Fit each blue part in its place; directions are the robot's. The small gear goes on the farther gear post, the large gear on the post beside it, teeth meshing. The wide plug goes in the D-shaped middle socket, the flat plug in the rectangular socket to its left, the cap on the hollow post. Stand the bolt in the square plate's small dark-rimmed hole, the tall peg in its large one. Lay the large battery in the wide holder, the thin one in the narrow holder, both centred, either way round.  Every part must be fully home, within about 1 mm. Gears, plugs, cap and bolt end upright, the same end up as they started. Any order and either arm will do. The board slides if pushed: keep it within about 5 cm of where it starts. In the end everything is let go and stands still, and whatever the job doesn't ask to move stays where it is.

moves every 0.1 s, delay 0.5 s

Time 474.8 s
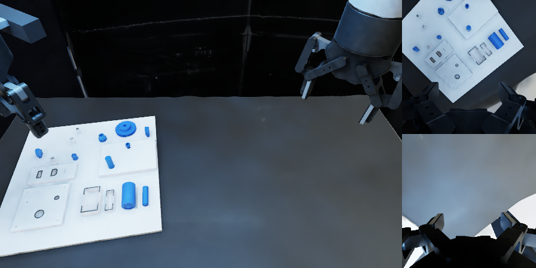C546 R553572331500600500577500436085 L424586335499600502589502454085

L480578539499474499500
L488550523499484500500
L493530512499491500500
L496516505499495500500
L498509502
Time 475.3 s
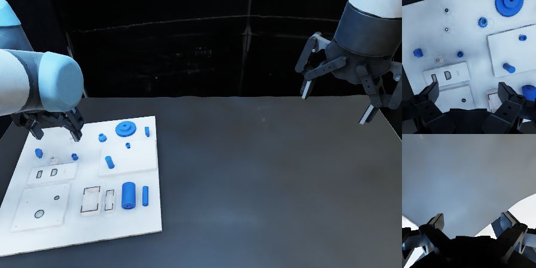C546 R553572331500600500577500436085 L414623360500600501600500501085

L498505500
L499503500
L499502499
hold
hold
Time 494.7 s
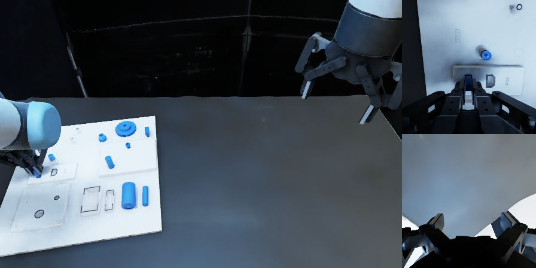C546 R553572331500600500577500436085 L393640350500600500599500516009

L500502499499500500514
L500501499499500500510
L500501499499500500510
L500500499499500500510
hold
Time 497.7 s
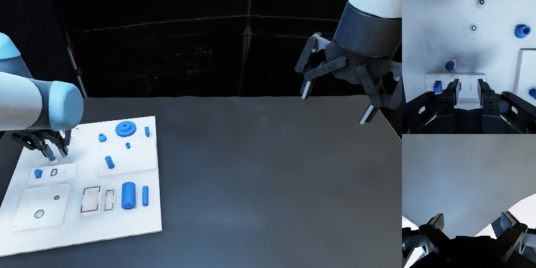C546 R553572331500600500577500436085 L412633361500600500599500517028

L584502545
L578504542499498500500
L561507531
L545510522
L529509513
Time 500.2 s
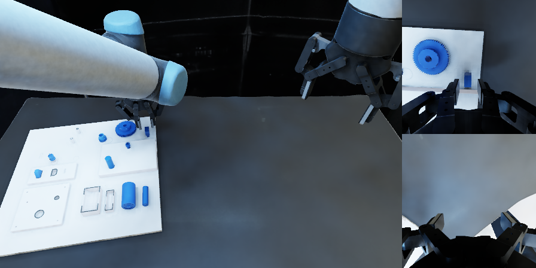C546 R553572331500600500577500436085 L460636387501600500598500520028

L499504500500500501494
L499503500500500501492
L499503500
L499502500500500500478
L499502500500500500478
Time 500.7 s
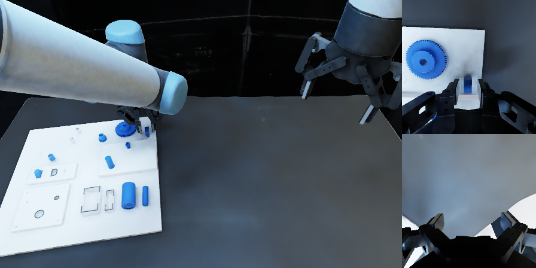C546 R553572331500600500577500436085 L460640387501600500598499519028

L499501500500500500480
L500500500500500500481
L500500500499500500489
L500500500499500500489
L499494499499500500489
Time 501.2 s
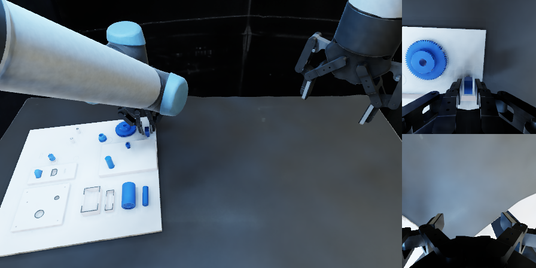C546 R553572331500600500577500436085 L459641387500600500598500519019

L499488499
L489471493
L479455487
L458453474501501499490
L440458462
L424469452
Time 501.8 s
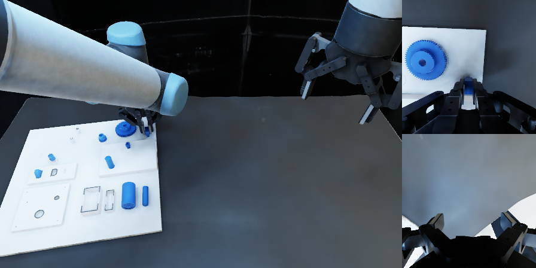C546 R553572331500600500577500436085 L459641387500600499598500519011

L413479445501502499490
L407487441
L405491438
L405500438
L407507439501502499490
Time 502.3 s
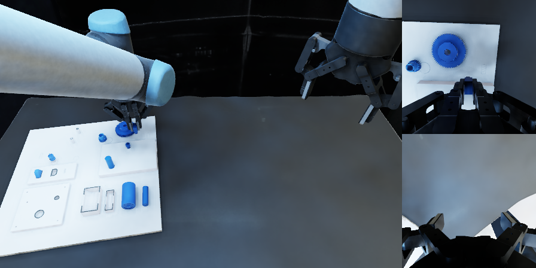C546 R553572331500600500577500436085 L448631380500600499598501518011

L420518448
L433526456
L454524470
L471520481
L484513490
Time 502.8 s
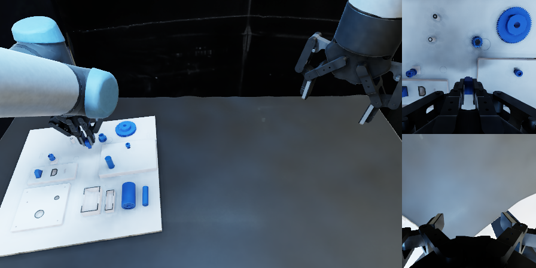C546 R553572331500600500577500436085 L419630362500600499599500517011

L492508495
L497503498
hold
hold
hold
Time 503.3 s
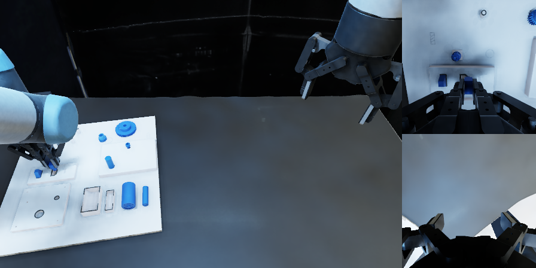C546 R553572331500600500577500436085 L403637352500600499599500516011

hold
L500500500
L499501500
L500502499
L500503499
L500504499
L500504500
L500505500
L501505499
L500506499
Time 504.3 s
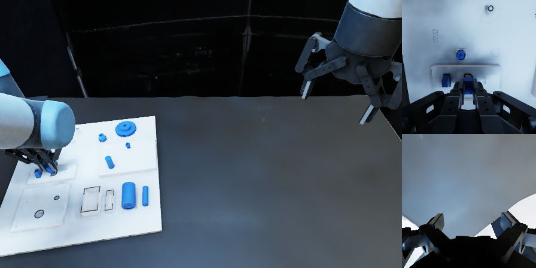C546 R553572331500600500577500436085 L402638352501600500599499516011

L500507500
L500507500
L500506501
L500505501
L500503501
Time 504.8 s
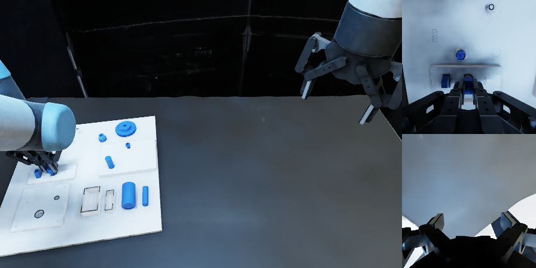C546 R553572331500600500577500436085 L402640352501600500599499516011

L500502500500500501514
L500501500500500501511
L500501500500500501511
L500501500500500500511
hold
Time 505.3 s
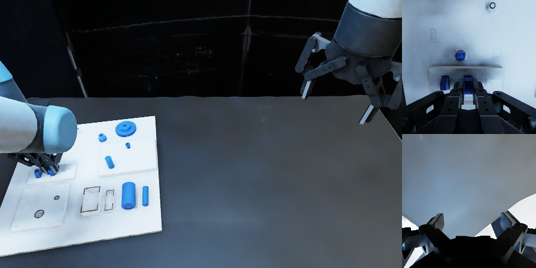C546 R553572331500600500577500436085 L402641352501600500599499516011

hold
hold
hold
L500493500
L500487500
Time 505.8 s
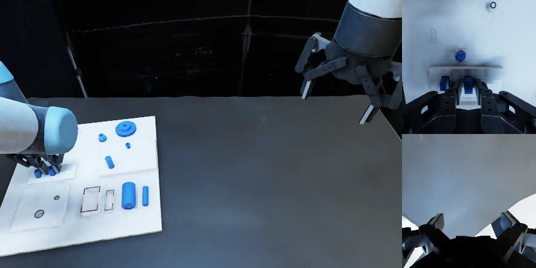C546 R553572331500600500577500436085 L402641352500600500599500516022

L500474501
L500462502
L506464510501500500509
L512471518501500500509
L526480535501500500509
L537487550501500500508
L547492563
L554495572
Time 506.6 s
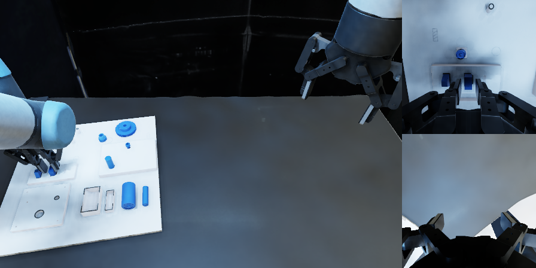C546 R553572331500600500577500436085 L402637352500600499599500516022

L554504571
L552511568
L541514553
L530516539
L519512524
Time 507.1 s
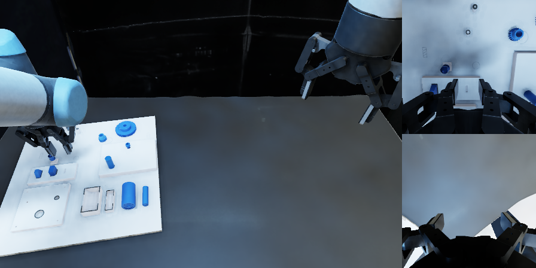C546 R553572331500600500577500436085 L412632364500600500599500516031

L511507514
L506503508
L503501505
L502500503
L502499502
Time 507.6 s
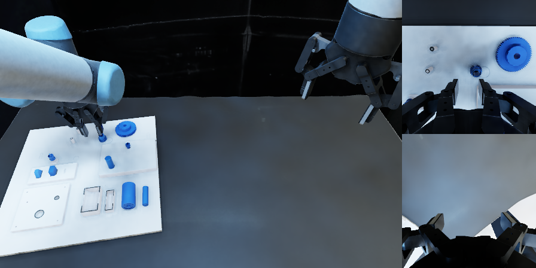C546 R553572331500600500577500436085 L425636380500600499599500516031

L501499502
hold
hold
hold
hold
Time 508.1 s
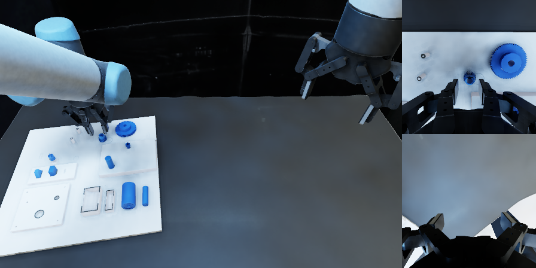C546 R553572331500600500577500436085 L426637382500600499599500516031

hold
L500502499
L500504499
L500510499
L500516499
L500517498
L500516498
L500512498
L500508498
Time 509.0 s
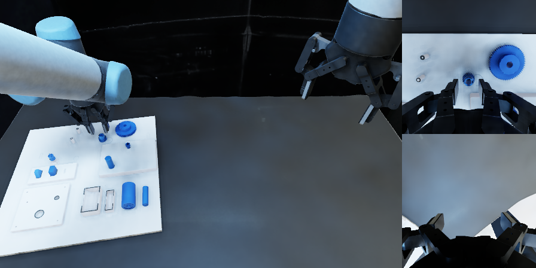C546 R553572331500600500577500436085 L426637383501600500599500516031

L500505498500500500494
L500503498500500500494
L500502499500500500492
hold
L500500499500500500475
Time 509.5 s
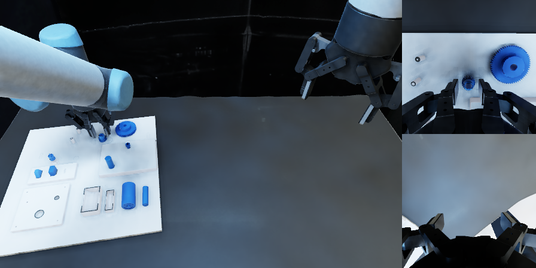C546 R553572331500600500577500436085 L426641383501600500599499516031

L500499500500500500475
L500499500500500500477
L500499500500500500478
L500499500500500500486
L500499500500500500486
